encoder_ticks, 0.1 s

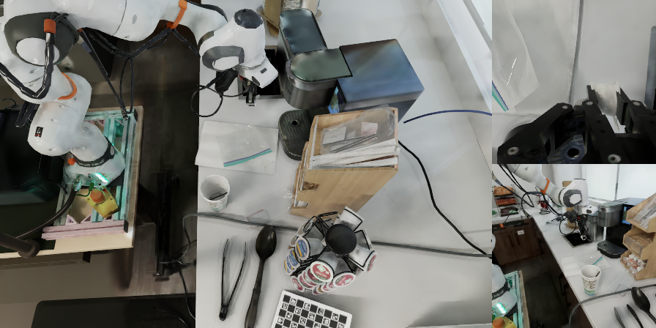R joints -11 4 21 -124 0 132 18, 552 106 132, 6 5 -100, 14 99 6, 23. Camera 473 -572 1002, 4 45 -89, 100 -8 0
1926,2094,2288,634,2048,3555,2251,23

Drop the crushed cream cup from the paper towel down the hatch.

1960,2146,2306,655,1995,3602,2273,23
